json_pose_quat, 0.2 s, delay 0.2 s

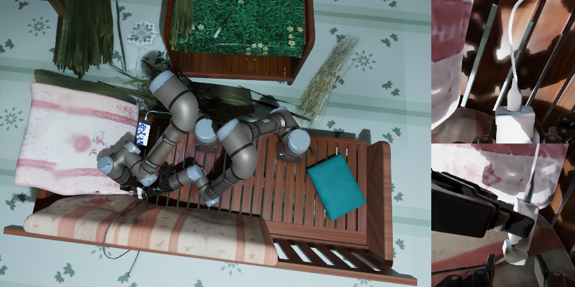R -362 515 106, -45 82 -36, 17 -31 -93, 47. L -331 555 95, -23 -35 -91, 36 -90 26, 38. Camera -464 137 1750, 25 3 -97, 12 -99 0
{"right": {"position": [-0.362, 0.515, 0.106], "rotation": [0.548, -0.798, -0.206, 0.143], "gripper": 0.047}, "left": {"position": [-0.331, 0.555, 0.095], "rotation": [0.158, 0.963, 0.163, -0.146], "gripper": 0.038}}

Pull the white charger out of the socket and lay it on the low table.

{"right": {"position": [-0.364, 0.521, 0.103], "rotation": [0.547, -0.798, -0.207, 0.142], "gripper": 0.046}, "left": {"rotation": [0.159, 0.963, 0.163, -0.146], "gripper": 0.000}}
